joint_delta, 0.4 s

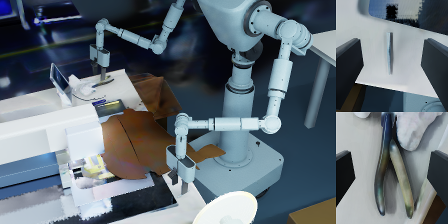R joints 137 -75 -44 -86 3 105 -52, 488 -658 65, 14 1 -99, 9 -100 0, 72. L joints -154 -70 145 -77 -39 85 -40, 669 340 56, 1 0 -100, -3 -100 0, 59. Base. Head -15 53. Camera 1476 1309 1367, -49 -64 -59, -79 61 0

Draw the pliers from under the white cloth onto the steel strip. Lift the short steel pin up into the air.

R498502486521475501503499 L522484471514531500521469 B500500500
